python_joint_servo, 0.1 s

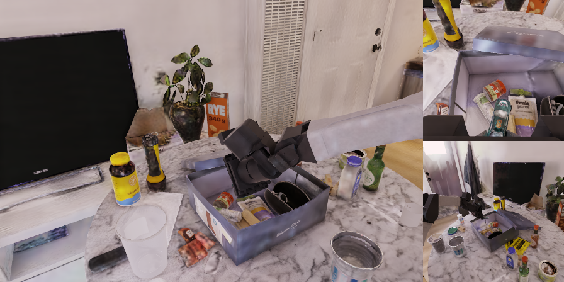R joints 23 135 111 -23 34 26, 564 155 147, 74 -29 -61, -32 -94 7, 25. Camera 181 599 586, 66 -60 -45, -69 -72 -4
arm.servo_j([0.404, 2.356, 1.932, -0.399, 0.596, 0.458])
arm.gripper.move(0.025)

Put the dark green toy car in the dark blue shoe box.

arm.servo_j([0.289, 2.321, 1.876, -0.230, 0.466, 0.365])
arm.gripper.move(0.000)
